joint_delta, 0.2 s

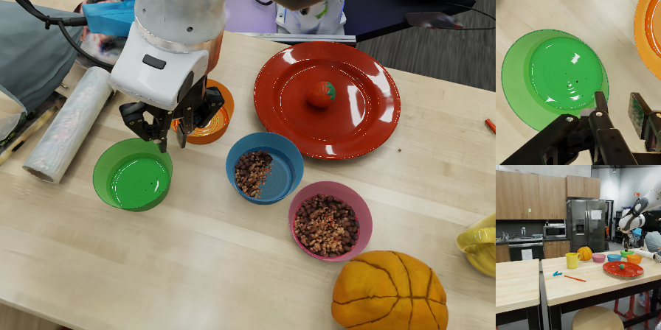R joints -9 1 -17 -126 -12 137 -44, 508 -280 84, 9 -22 -97, -42 88 -24, 26. Camera 779 -169 540, -45 0 -89, 0 100 0

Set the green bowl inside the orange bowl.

R497534494493508550491500
